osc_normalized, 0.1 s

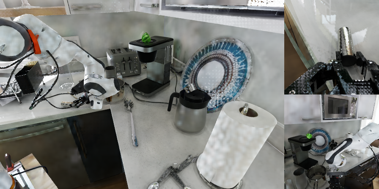R 429 277 24, -41 78 -47, 88 47 0, 32. Camera 127 -544 548, 64 56 -52, 64 -77 -3

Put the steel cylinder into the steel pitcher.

[0.000, 0.001, 0.024, 0.000, 0.000, 0.000, 0.99]
